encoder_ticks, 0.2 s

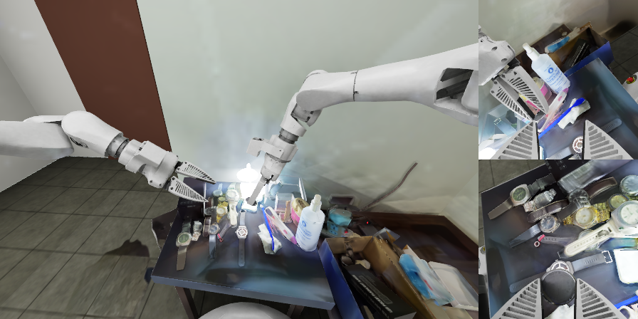R joints 59 -33 -115 -89 80 -55 42, 494 -23 168, -10 38 -92, 92 -33 -24, 36. L joints -79 73 151 -99 -43 -40 -52, 436 123 258, 0 -82 -57, -83 32 -46, 50. Base. Camera 43 26 618, 84 0 -54, 0 -100 0
2716,1672,745,1040,2958,1422,2521,36,1154,2880,3771,925,1557,1596,1458,50,0,0,2048

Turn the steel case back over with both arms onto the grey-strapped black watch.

2703,1585,755,1025,2990,1467,2560,33,1146,2868,3777,932,1549,1581,1463,52,0,0,2048
